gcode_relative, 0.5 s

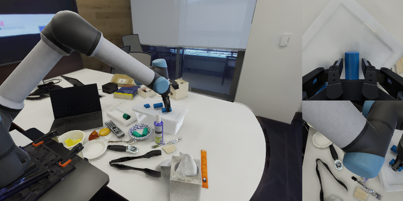R 727 -271 153, 10 -12 -99, -75 -66 1, 38. Camera -47 -660 653, 74 49 -46, 53 -85 -4

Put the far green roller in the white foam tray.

G91 G1 X-0.8 Y0.2 Z47.2
